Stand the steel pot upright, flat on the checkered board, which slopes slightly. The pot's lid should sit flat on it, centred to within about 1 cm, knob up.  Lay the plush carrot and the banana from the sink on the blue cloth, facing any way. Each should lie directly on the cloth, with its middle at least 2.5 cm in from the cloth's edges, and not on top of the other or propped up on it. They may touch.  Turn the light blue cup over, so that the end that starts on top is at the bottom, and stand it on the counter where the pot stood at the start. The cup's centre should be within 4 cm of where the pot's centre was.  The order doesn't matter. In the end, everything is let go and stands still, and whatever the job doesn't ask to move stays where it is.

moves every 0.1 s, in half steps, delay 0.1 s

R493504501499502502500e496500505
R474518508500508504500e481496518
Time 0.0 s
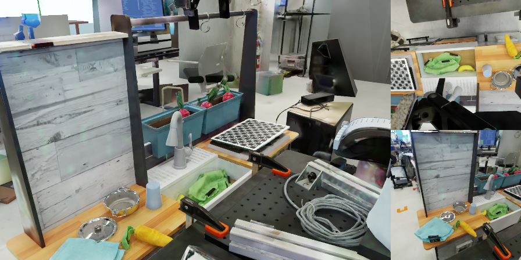C522 R507514419512598514431519430084e591418340

R446540517499516511500e460494539
R414568524497528516500e432494566
R385598530494540522500e403496592
R362628537491550524500e376506615
R346654543489560528500e353520633
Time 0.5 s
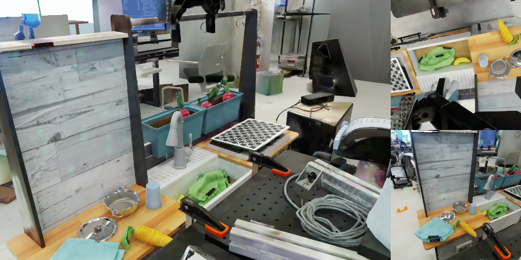C522 R497523422505599514422513439084e584418347

R339680547487570529500e333540643
R341704548485578528500e321564644
R352724544486582526500e316588642
R369738541486586526500e318612632
R389746535486586525500e325634617
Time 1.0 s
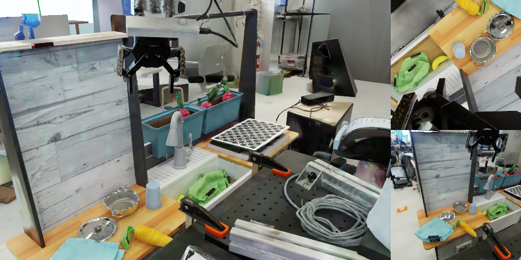C522 R471556428491599509403493478084e558425369

R414744529489586524500e339648602
R436736523491582520500e356656583
R457720517493576519500e376656564
R474696514495568515500e397648547
R486664511498558514500e417632532
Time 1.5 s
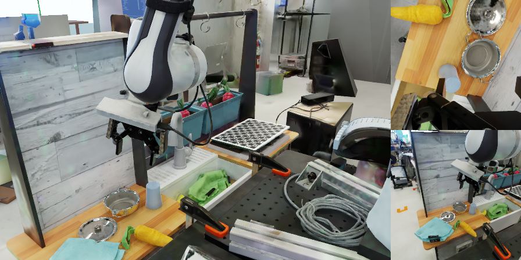C522 R461599429481598509406479528084e532448386

R492628512499546511500e438608520
R492584512501534507500e458576509
R491544516500520504500e477544503
R489516515501512503500
R489500515501506503500
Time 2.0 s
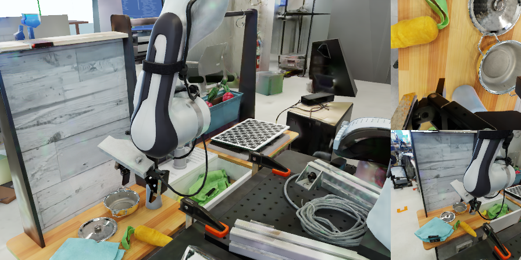C522 R461620429479597513417475551084e522465390

R490496511
R493498506
R496500505
R497500503
hold
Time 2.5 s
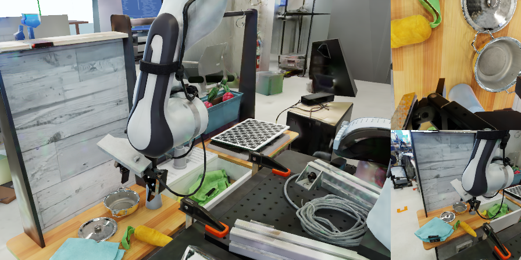C522 R460620430478597513418474551084e522466390

hold
hold
hold
hold
R497520505500498500460
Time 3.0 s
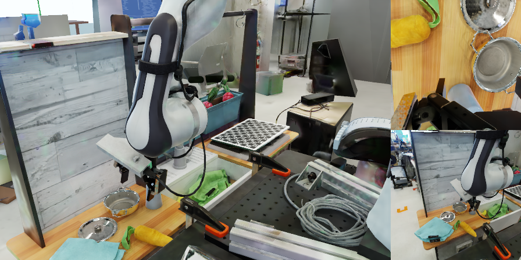C522 R460620430478597513418474551084e522466390

R495538511500494500460
R491554516500494500460
R490564517500494500464
R487560518500496500472
R486554516499498502481
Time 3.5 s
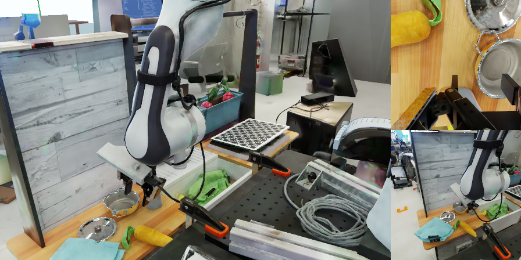C522 R459626431479597513417475549050e520472391

R485542513499498502490
R486532511
R489524510
R492518507
R493514506
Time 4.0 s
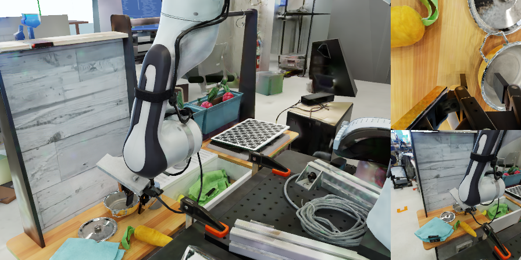C522 R457634433479597513416475549036e518479392

R496510505
R496508505
R497508503
R498504504499498502464
R499502502499498502464
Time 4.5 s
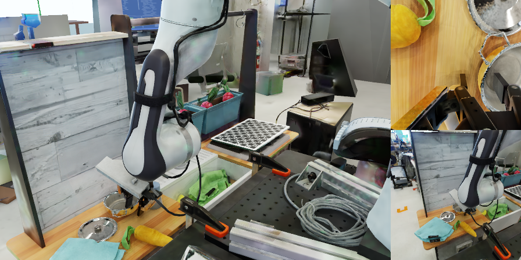C522 R457635433478597513416475549033e518481393

R499500502499498502467
R499500502499498502476
R499498502499500502485
R499498502499500502493
R503484499500498500493
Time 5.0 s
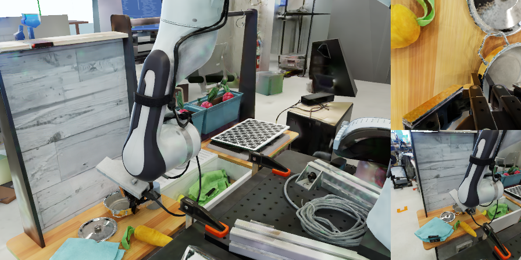C522 R457635433478597513416475549007e518481393

R503468497500500500493
R507446494
R511426490
R516420485
R523422480
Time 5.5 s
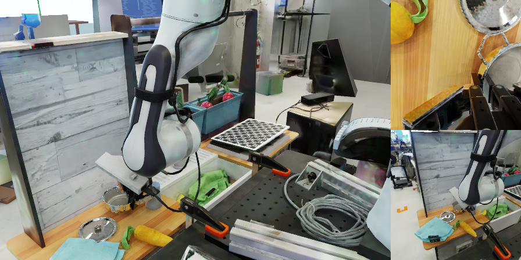C522 R455630435476596514416473548007e519478393

R525442479
R525460479
R524474480
R521482483
R518484484
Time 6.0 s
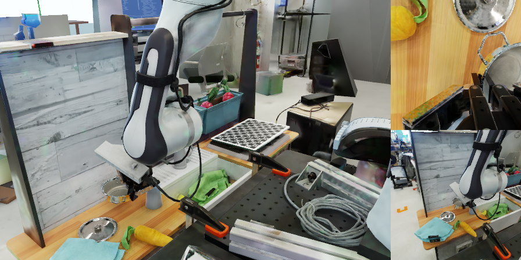C522 R457625434476596514416473548007e521472392

R515484487
R510486492
R505490494
R502496496
hold
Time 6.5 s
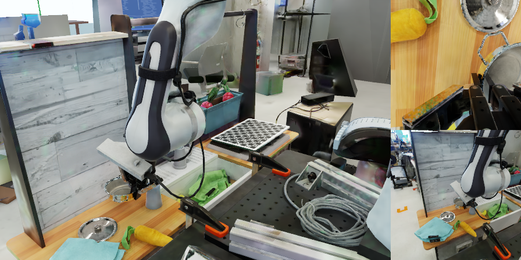C522 R459622432478597513416474549007e521469392

R497504501
R498506504
R499504506
R499504506
R499504506
R497504505
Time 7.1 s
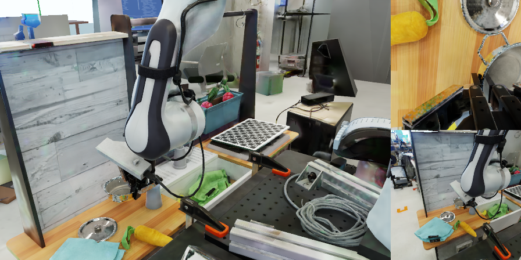C522 R459622432478597513416475549007e521469391

R498504504
R497504503
R497504503
R497504501
R513494501500502500493
R530484503500506500493
R553468505500510500493
R572450500500512500493
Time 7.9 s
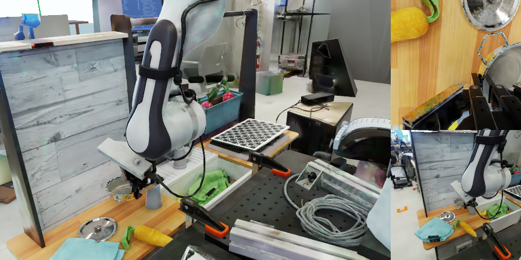C522 R461623433479597513417476550007e522467391

R586434500499514502493
R595424500499516502493
R599422504499518502493
R600424507501518503493
R601430511501518503493
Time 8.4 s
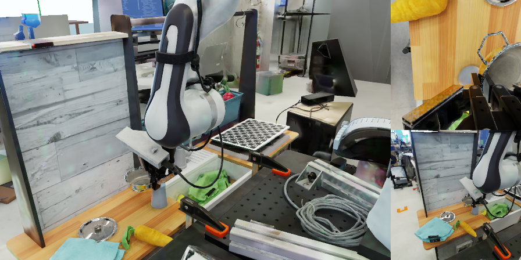C522 R475615435482597515422476557007e528459392

R599434515501520503493
R597442525501520503493
R595446533501520503493
R591454542501520503493
R587462549501520503493
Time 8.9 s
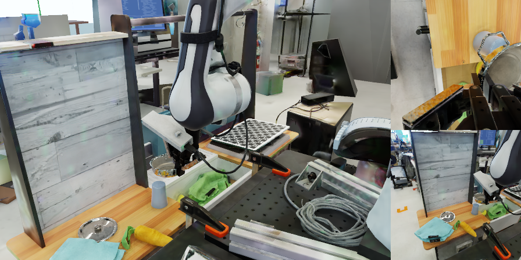C522 R491608441484597516429477566007e536451394

R580470557501520503493
R575476561502518501493
R569484565502516501493
R564490567500514500493
R557496573500514500493
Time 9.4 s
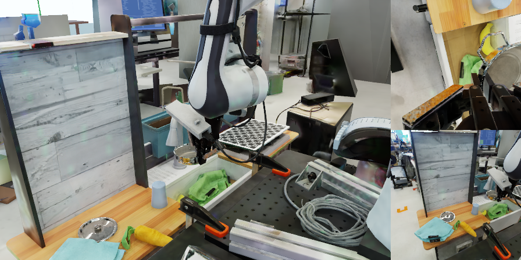C522 R504606452486597519437477574007e543449399

R552502579500512500493
R549510584500512500493
R546518587500510500493
R545522589500510500493
R545524589500510500493
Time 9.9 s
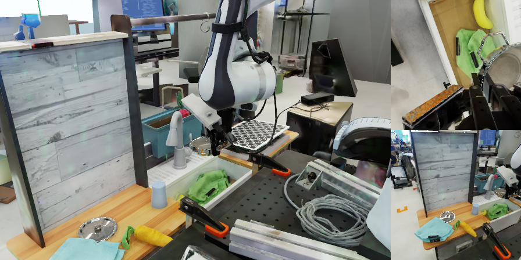C522 R515607467489597521447477581007e549451405

R547524590500510500493
R547524590500510500493
R547522590498510499493
R547520590498510499493
R546518592500510500493
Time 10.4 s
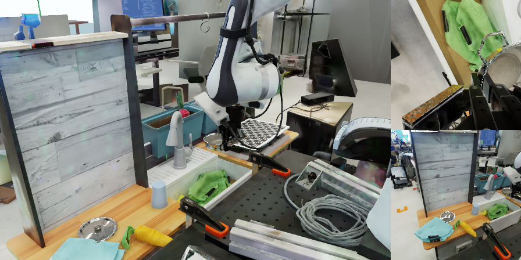C522 R524610480492597521454478586007e553456411

R546518592499510502493
R547518590499510502493
R548518591499510502493
R548516591500510500493
R548516591500512500493
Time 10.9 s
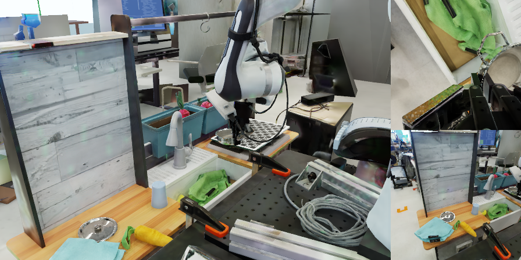C522 R535612497495597522462478590007e558462416

R547514590499512502493
R547514590499512502493
R547514590499514502493
R549514589499516502493
R532512565500512504493
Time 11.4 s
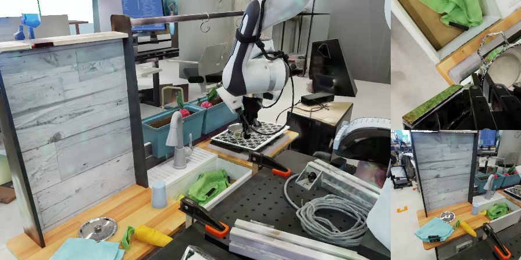C522 R546612512499598522469479593007e561468421

R525520560500512504493
R520526553499510506493
R517526545499510506493
R509534537499508506493
R505538527500506504493
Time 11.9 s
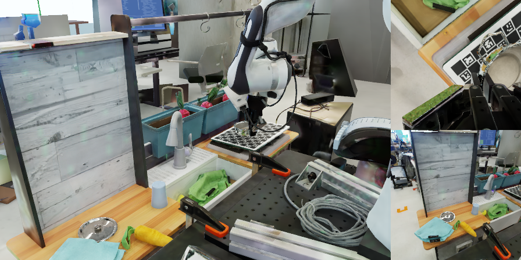C522 R551614520500598522473479594007e563474423

R500540520500504504493
R497538516500504504493
R496532514499504506493
R497528512499504506493
R497526512499504506493
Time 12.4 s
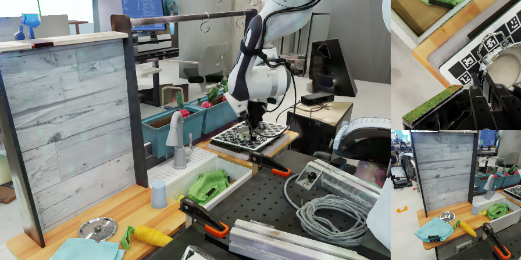C522 R551620522500598522474479594007e563479425

R498526510499504506493
R498524510499504506493
R497518507499504506493
R497512507499504506493
R497508507499504506493
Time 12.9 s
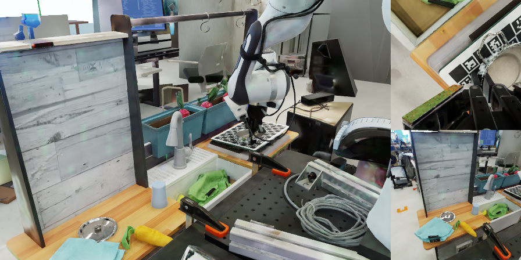C522 R551623522500598522474479594007e563482426

R497506505499504506493
R497508505499504506493
R496506505
R497506503
R496504500
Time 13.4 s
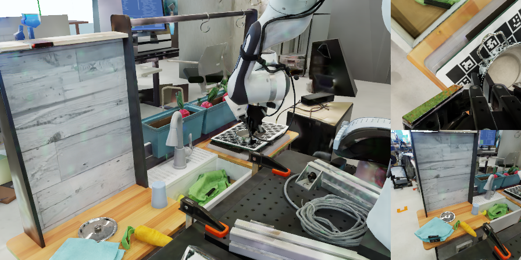C522 R551624523499598522477478595007e564483426

R496504498
R497504497
R498504495
R498502495
R498502495
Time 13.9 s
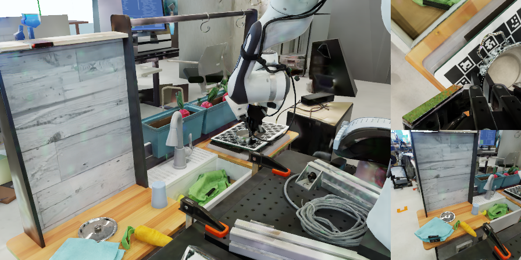C522 R551624524498598522477478595007e564484426

R498502495
R498502495
R498502495
R500502496500498500529
R500502496500500500529
R501500498500500500528
R504494502501500498519
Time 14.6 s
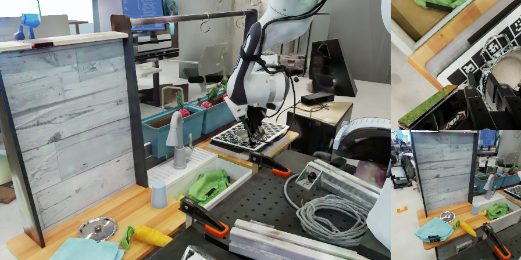C522 R550625522498598521476479595021e564484426

R505472503503500499511
R506452501
R499428488501498498500
R494410475501494498500
R475418449500486496500
